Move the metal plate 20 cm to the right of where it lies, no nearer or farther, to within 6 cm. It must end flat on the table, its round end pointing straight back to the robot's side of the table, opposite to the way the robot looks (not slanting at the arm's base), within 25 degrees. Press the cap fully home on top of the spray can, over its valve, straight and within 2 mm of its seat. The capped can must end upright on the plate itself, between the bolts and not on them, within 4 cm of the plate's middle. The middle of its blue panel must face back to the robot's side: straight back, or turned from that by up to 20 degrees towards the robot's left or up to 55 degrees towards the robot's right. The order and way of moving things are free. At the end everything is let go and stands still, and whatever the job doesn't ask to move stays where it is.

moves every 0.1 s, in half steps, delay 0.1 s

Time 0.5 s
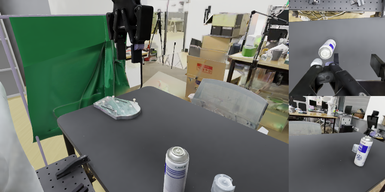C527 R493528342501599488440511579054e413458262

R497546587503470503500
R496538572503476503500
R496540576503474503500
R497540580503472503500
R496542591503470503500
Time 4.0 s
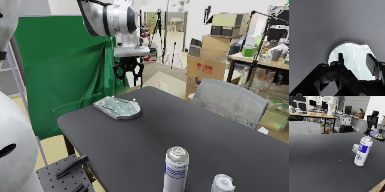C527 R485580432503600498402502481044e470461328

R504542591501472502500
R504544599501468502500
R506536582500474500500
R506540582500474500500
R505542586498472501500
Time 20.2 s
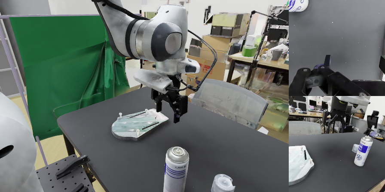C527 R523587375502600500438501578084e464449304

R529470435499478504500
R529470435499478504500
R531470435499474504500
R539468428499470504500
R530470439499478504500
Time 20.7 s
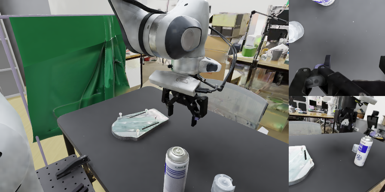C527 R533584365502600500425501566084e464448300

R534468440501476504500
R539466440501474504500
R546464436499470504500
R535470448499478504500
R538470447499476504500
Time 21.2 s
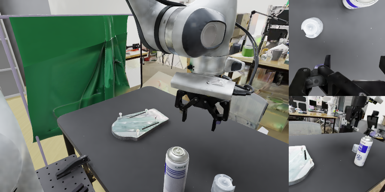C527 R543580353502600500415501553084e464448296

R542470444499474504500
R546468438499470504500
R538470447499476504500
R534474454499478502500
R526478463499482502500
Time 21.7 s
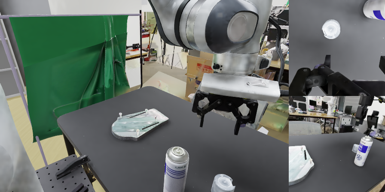C527 R553577343501600500408501539084e465448294

R523480466499482504500
R520482469499486504500
R517486474499488504500
R513488480499490504500
R509490483499492504500
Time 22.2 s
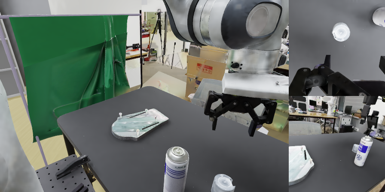C527 R559574338502600501404502530084e466448293

R508492485499492504500
R510492484499492504500
R510494484499494504500
R507494488499496504500
R502496493
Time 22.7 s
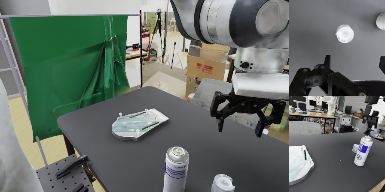C527 R561573335502600501403502525084e466448293

R497496497
R495496497
R495496497
R495496497
R498496499
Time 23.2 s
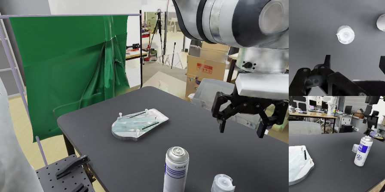C527 R562573334501600500403501524084e466448293

hold
R497500505
R496502507
R496502507
R497502505
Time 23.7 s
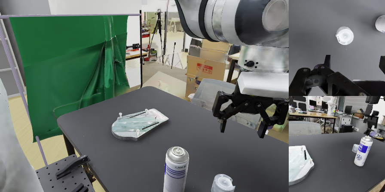C527 R561572334500600500403500524084e467448293

hold
hold
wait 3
R502530499
R502560499
R504578499
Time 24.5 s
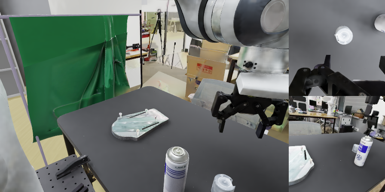C527 R561574334499600500403499524084e468448294

R504596499
R504602499
R504596499
R502596499
R501598502
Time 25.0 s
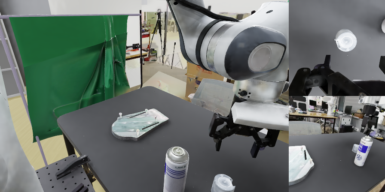C527 R562590334498600500403498525084e476452301

R499592504
R499594502
R501592502
R502588499
R504564499
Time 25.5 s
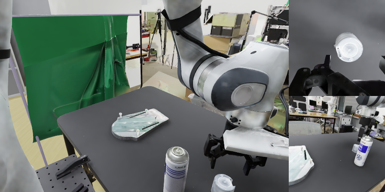C527 R561607334498600499403499524084e485458308

R506554500
R509544503
R509538503
R509536503
R509532503
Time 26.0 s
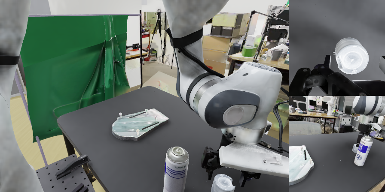C527 R561616334498600499403499524084e491463312

R507528504
R507524504
R506522505
R506522505
R506518505
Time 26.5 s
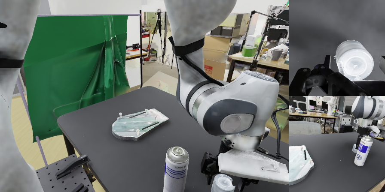C527 R561621333498600499403499524084e494465314

R506514505
R506508505
R506504505
R506502505
R506500505
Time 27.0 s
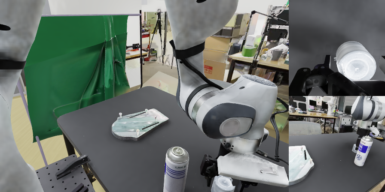C527 R561623334499600499403499524084e496467314

R503502503
R500502500
hold
hold
hold
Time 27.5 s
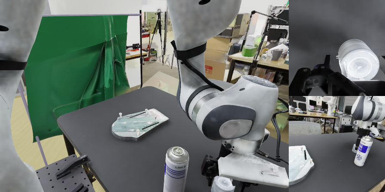C527 R562623334500600500403500524084e497467313

R496498499
R498498499
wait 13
R499496498500500500460
R498498499500500500460
R498498499498500501460
R498498499498500501460
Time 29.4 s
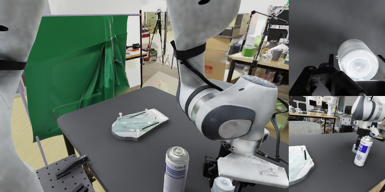C527 R562623334500600500403500524068e497467313

R499500498498500501460
R498500501498500501460
R498500501500500500460
R498500501500500500460
hold
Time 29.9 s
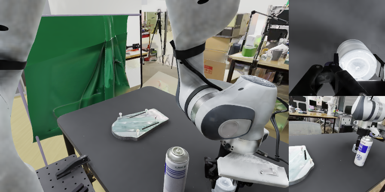C527 R561623334500600500403500524058e496466313

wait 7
R500478500
R500454500
R494420500500504500490
R487392498499508502490
R474362497499512502490
R463344496499516502490
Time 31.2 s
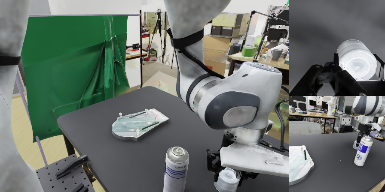C527 R562613334501600500403501525058e490461310

R453336495499518502490
R446334493501520502490
R426342491501520502490
R409352490501522502490
R398390487501518502490
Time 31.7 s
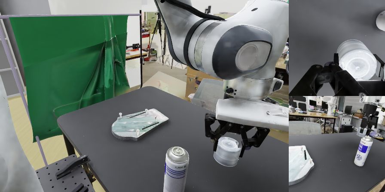C527 R555584335501600500407501536058e469449296

R392424488501516502490
R395450490498514501490
R416470492498512501490
R429482494498510501490
R439488493498508501490
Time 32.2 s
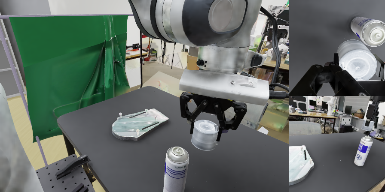C527 R538572333500600501410499544058e450446281

R448492493498508499490
R455494495498506499490
R463492494498506499490
R472492496498506499490
R478492496
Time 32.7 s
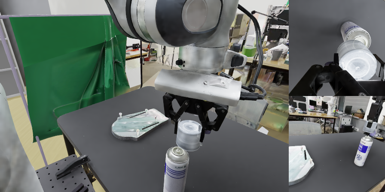C527 R529572333500600501412499547058e443447276

R480492497
R482492497
R482492497496504501490
R487492498
R493492498
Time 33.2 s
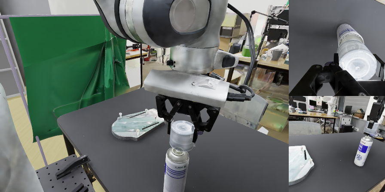C527 R525572332500600502412499548058e439447274

R498492499
R500492500
R500492500
R502492499
R504494501
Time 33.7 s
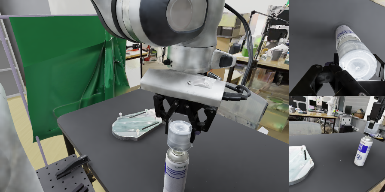C527 R524571332500600501413499549058e438447273

R506494500
R506496500
R506498500
hold
hold
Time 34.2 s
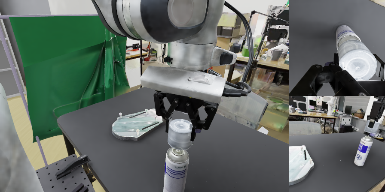C527 R524570332500600500413500549058e438447273

hold
R501504498
R502504499
R502504499
R502504499
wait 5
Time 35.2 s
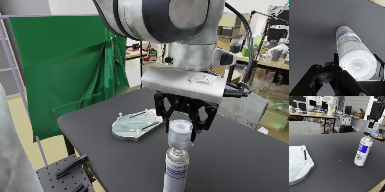C527 R524571332499600500413500549058e439447273

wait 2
R498508501
R496516501
R496522501
R496528501
R497532503
R497534503
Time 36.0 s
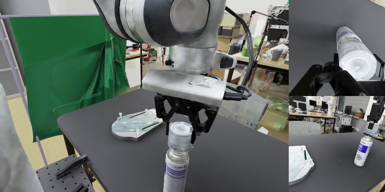C527 R524573332499600499413499549058e440447275

R494534502
R494534502
R494534502
R495534504
R497534503
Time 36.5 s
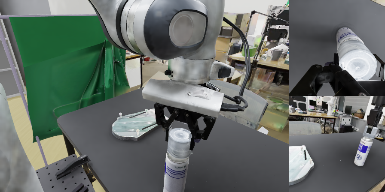C527 R524578332499600499413500549058e443446277

R495534504
R494534502
R494532502
R492532502
R492536500
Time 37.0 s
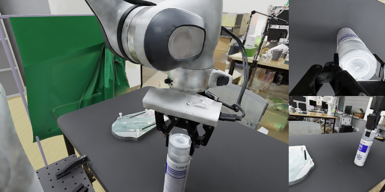C527 R525582332499600499413500549058e447446280

R489540499
R489540499
R487544500
R487550498
R484556496
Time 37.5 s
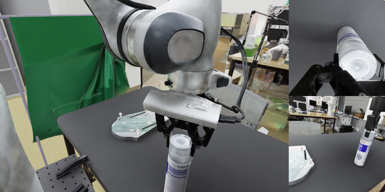C527 R525583333501600499413501549058e447446281

R482560495
R479560494
R479560492
R476560490
R474560489
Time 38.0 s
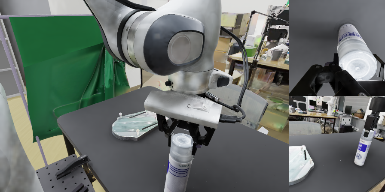C527 R526583334502600500413502549059e448446281

R474558489
R474558489
R474558489
R474558489
R474532489
R476506490
R476490490
R476472490
R481446493
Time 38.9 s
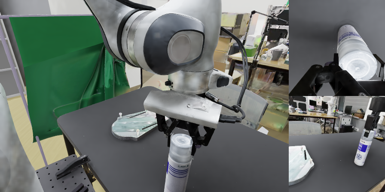C527 R526583333501600500413501549059e447446280

R487420498
R492426500
R492444500
R491466498
R489482497
